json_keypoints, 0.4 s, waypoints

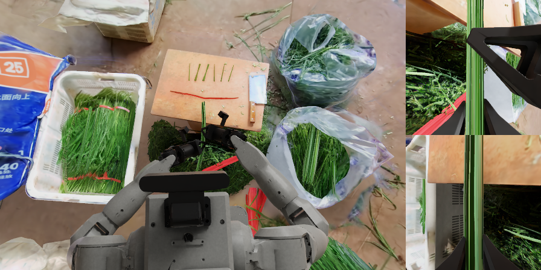R 514 -60 72, 47 60 -64, -7 -70 -71, 16. L 447 -48 68, 44 -66 -61, -7 -70 71, 18. Camera 40 -33 1367, 33 -1 -94, -5 -100 0
{"right": {"points": [457.0, -132.0, 148.9, 515.2, -47.0, 84.7, 512.6, -72.6, 58.9]}, "left": {"points": [393.8, 31.3, 140.8, 445.3, -61.0, 80.9, 447.9, -34.5, 54.2]}}

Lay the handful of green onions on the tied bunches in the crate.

{"right": {"points": [457.2, -132.2, 149.6, 515.4, -49.2, 83.5, 513.2, -71.1, 61.4]}, "left": {"points": [393.8, 31.3, 141.7, 444.9, -58.3, 78.4, 446.8, -36.8, 56.9]}}
